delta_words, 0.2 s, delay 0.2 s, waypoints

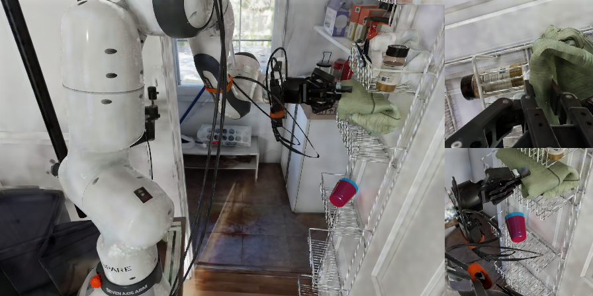R 324 261 684, 86 -13 -49, 24 96 16, 21. Camera 673, 0 53 85, 100 -1 0

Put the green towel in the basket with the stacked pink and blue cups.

R left 22 down 4 near 8 tipnear 1 cw 1 tipleft 3 close 21
